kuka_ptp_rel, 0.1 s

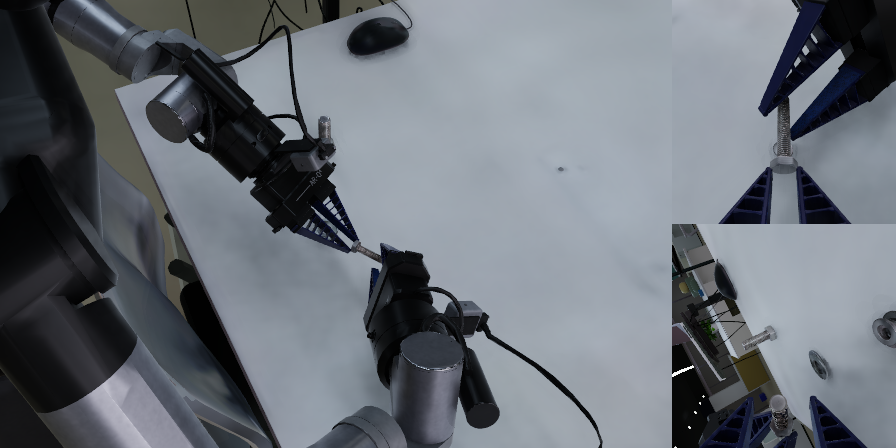R joints -24 -38 30 -74 -117 47 -75, 400 -59 89, 35 84 -42, -43 -25 -87, 37. L joints -28 45 -56 -102 43 15 94, 374 -15 93, 45 -76 -47, -86 -51 0, 18. Camera 53 -634 1038, 27 55 -79, 90 -44 0

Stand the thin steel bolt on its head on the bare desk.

R: PTP_REL {A1 0.06, A2 -0.05, A3 -0.02, A4 -0.08, A5 -0.02, A6 -0.01, A7 0.02}
R: GRIP(38.2)
L: PTP_REL {A1 0.05, A2 0.03, A3 0.13, A4 -0.19, A5 -0.06, A6 0.22, A7 -0.08}
L: GRIP(0.0)
